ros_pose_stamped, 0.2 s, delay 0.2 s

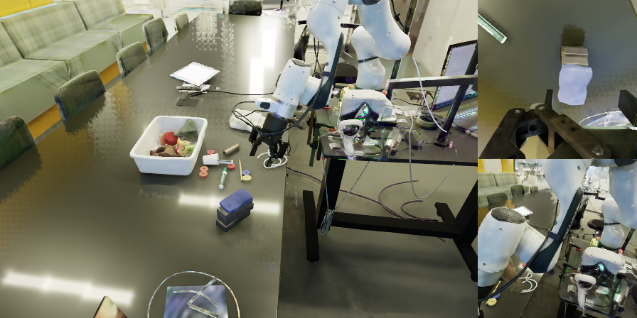R 440 553 206, 31 31 -90, -78 63 -5, 76. Camera 386 1437 833, 12 -81 -58, -99 -14 0
pose: {position: {x: 0.4402, y: 0.5534, z: 0.2061}, orientation: {x: -0.425, y: 0.877, z: 0.074, w: 0.211}}
gripper: {position: 0.0756}

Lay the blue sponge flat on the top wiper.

finished: true
